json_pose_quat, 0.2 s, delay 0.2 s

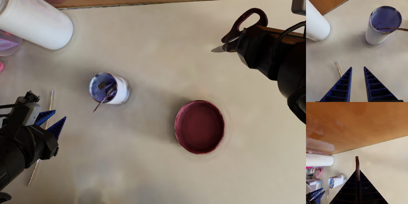R 464 -200 236, 58 44 -69, -3 -83 -56, 6. L 329 206 99, 53 -22 -82, -50 -86 -9, 28. Camera 303 -200 861, 7 24 -97, 2 -97 -24
{"right": {"position": [0.464, -0.200, 0.236], "rotation": [0.275, -0.913, 0.104, -0.284], "gripper": 0.006}, "left": {"position": [0.329, 0.206, 0.099], "rotation": [0.035, 0.918, -0.260, 0.298], "gripper": 0.028}}

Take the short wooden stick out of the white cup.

{"right": {"gripper": 0.000}, "left": {"position": [0.319, 0.173, 0.118], "rotation": [0.052, 0.846, -0.328, 0.417], "gripper": 0.029}}
